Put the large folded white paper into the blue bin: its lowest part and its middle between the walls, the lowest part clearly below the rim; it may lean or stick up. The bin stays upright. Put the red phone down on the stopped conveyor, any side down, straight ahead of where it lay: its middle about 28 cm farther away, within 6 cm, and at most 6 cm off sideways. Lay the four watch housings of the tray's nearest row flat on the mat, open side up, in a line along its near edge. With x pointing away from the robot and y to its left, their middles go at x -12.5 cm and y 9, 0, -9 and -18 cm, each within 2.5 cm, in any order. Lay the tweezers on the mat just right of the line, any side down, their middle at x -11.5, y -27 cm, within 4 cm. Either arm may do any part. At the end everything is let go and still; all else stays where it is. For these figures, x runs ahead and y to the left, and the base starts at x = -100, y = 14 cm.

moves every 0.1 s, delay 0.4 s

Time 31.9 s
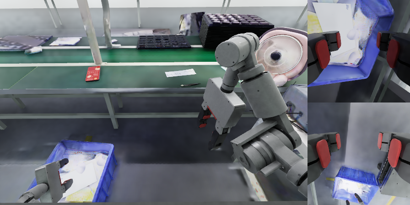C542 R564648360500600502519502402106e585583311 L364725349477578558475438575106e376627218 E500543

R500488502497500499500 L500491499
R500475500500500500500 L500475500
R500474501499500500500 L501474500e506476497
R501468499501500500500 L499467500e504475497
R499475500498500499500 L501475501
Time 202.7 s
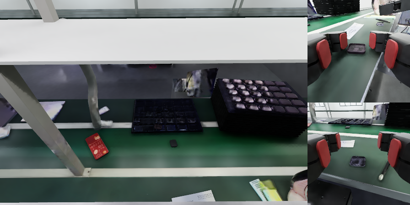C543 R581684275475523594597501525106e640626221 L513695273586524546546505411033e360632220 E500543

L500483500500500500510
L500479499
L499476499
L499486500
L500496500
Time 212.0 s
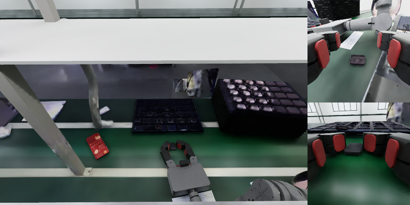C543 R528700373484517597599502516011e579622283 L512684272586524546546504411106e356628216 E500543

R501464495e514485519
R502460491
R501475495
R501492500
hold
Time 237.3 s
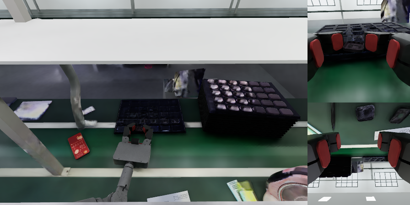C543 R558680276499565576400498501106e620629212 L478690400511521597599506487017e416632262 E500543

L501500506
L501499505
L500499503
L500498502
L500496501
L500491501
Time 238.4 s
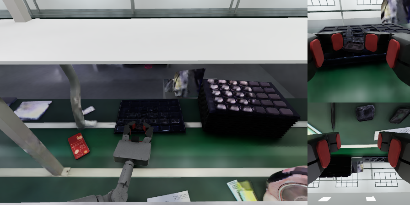C543 R558680276499565576400498501106e620629212 L478688402511521597599506487017e415632262 E500543

hold
hold
hold
hold
L501500497e498501498
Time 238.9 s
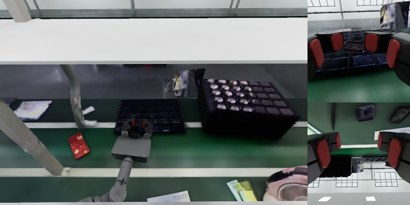C543 R558680276499565576400498501106e620629211 L478679402511521597599506487017e412635256 E500543

L505501487502504500494e489504491
L510503471503509501494e476508481
L517505454504513502494e466509472
L524509436504517502494e459507466
L531509417503521503494e452503461
L534512398501524503494e446498458
L536512382499526503494e445492458
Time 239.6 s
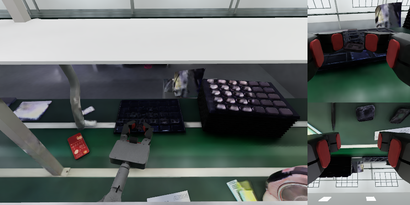C543 R558680276499565576400498501106e620629212 L482681391522517596597508477017e403636249 E500543

L534510370498527502494e446485460
L529507366496526501494e450481465
L522503368495524502494e454477470
L516497377495522501494e460477476
L509495397496518501494e467479484
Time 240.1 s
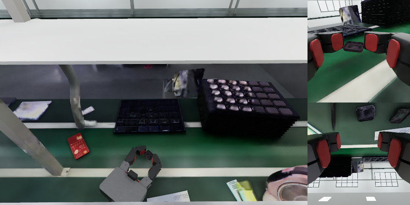C543 R558680276499565576400498501106e620629212 L499685343556517581580511442018e380636231 E500543

L505494422496513500494e477483489
L501496454497508500494e486489494
L500499483499503500494e494495498
L500500497
hold
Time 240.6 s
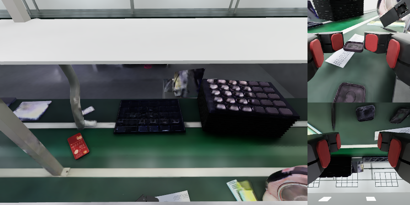C543 R558680276499565576400498501106e620629212 L510685276584524549549505413018e359625217 E500543

hold
hold
L500503500
L500506501
L500506501
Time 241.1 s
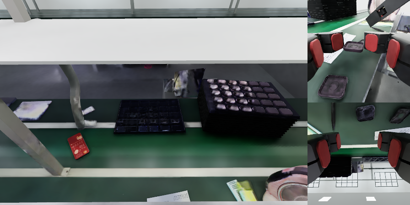C543 R558680276499565576400498501106e620629212 L510684273585524547547504412018e357623216 E500543

L500505501
L500504500
L500504500
L500504500
L500504501e501502507
L500504500e501502507
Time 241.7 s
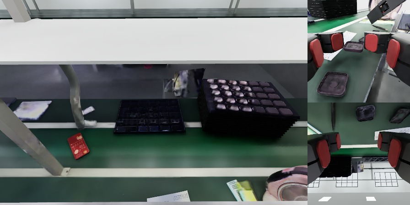C543 R558680276499565576400498501106e620629212 L509687273585525547547504412018e358624217 E500543

L500504501
L500503501
L500503500
L500503500
L501503500
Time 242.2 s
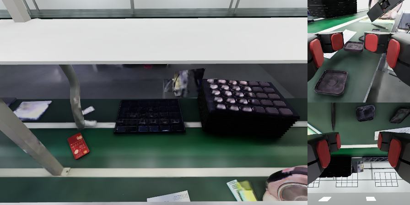C543 R558680276499565576400498501106e620629212 L510689273585525547547504412018e358625219 E500543

L500503500
L500503500
L500504500
L500502500
hold
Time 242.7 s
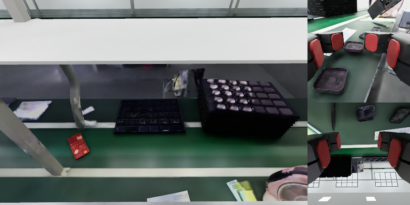C543 R558680276499565576400498501106e620629212 L509691274585525547547504412018e359626220 E500543

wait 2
R500497495 L500499500500500500540
R500494490 L500499500500500500540
R500493487 L499500499500500500540
R500494489 L500499500500500500540
R500495489e502493485 L500499500500500500540
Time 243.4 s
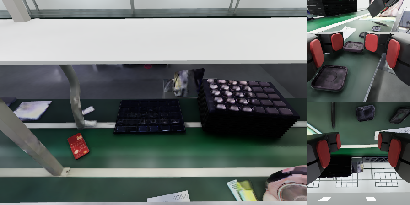C543 R558680275499565576400498500106e620628211 L509692274585525547547504412019e359626220 E500543

R500494488e503491483 L499500499500500500522
R500493487 L499499500500500500507
R500494489
R500495489 L500498500
R500494488 L499497500
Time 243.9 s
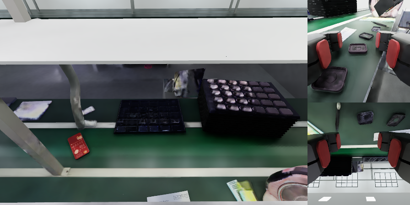C543 R558676269499565576400498500106e620626205 L510692273585524547547505412106e359626220 E500543

R500493488e502491486 L499496499
R500494489e503490485 L499497499
R500495488 L500494500
R500494488 L500491500
R500493487 L500489500
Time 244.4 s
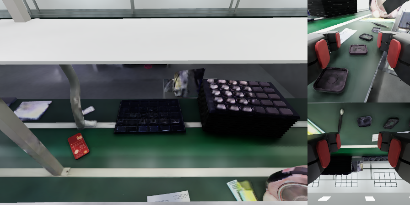C543 R559673263500565576400499500106e620623200 L509690273585524547547504412106e359625220 E500543

R500494489 L499491500
R500496494 L497490498
R500498497e504492492 L495488497
R500499497e505492492 L495488497
R500499497 L495488497
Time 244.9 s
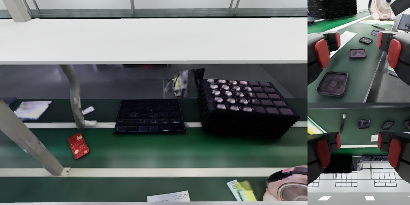C543 R559671257499565576400499500106e620620195 L509686273585524547547504412106e357624219 E500543

R501499498 L494487497
R500498498 L494487497
R500498498 L495489497
R500499498 L494491496
R500499498 L491491495
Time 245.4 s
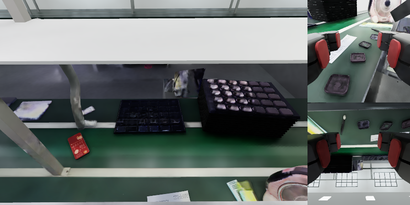C543 R559670255499566576400499500106e620618192 L507680272585524547547504412106e353621217 E500543

R500499498e503495495 L491491495
R500499498e503494494 L491491495
R500498497 L490490494
R500498498 L490491495
R500499498 L492492495
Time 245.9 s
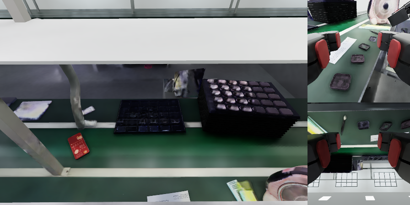C543 R559669254500565576400499500106e620617191 L503674269585524547547504412106e348616215 E500543

L494494497
R500499499 L495495497
L494494496
R500499499 L494494496
R500499498 L495495497
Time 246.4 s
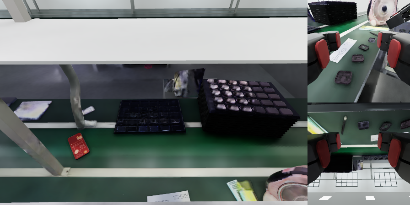C543 R559669253499565576400499500106e621616189 L499670267585524546547504412106e344612214 E500543

L495495498
L496495498
R500499499 L496496498
L496497498
L497497498
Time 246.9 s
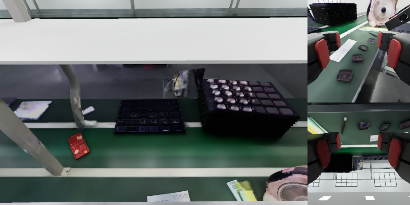C543 R559668252499565576400499500106e621615189 L496667265585524546547504412106e342609214 E500543

R500500499 L498496499
Re503496497 L497496499
R500499499e503496496 L497497499
L497498498
L497497498
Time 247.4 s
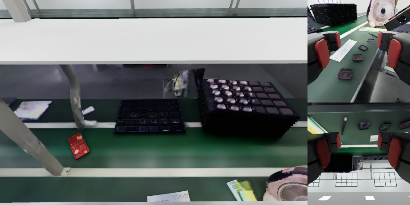C543 R559668252499565576400499500106e621615189 L495666264585524546547504412106e340607215 E500543

R500500499 L498496499
L498497499
R500499499 L497497498
L497497498
L497497499
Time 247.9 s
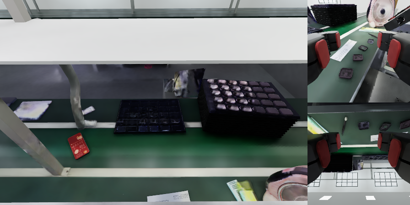C543 R559668252500565576400499500106e621614188 L493664264585524546547504412106e338606215 E500543

L499498500
hold
hold
hold
hold
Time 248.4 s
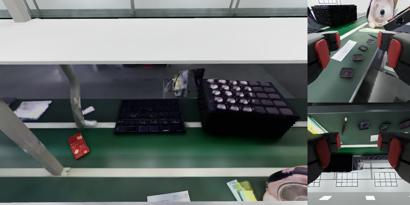C543 R559668251500565576400499501106e621614188 L492663263585524546547504412106e337604215 E500543

hold
hold
hold
hold
hold
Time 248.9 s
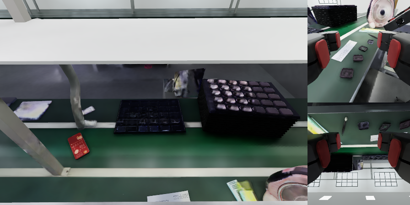C543 R559668251500565576400499501106e621614188 L492663263585524547547504412106e337604215 E500543

hold
hold
hold
hold
hold
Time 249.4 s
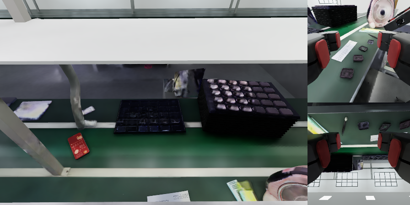C543 R559668251500565576400499500106e621614188 L492663263585524547547504412106e337604215 E500543

done
